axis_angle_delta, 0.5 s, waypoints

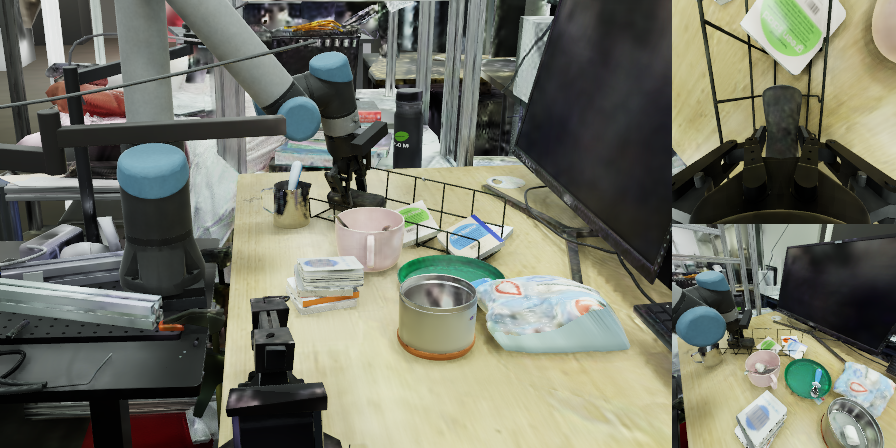R 400 182 69, 22 19 -96, -73 -62 -29, 43. Camera 27 -1256 586, 21 91 -37, 97 -23 0

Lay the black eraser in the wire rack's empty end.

position: 0.0 0.2 -0.5; gripper: 5.8
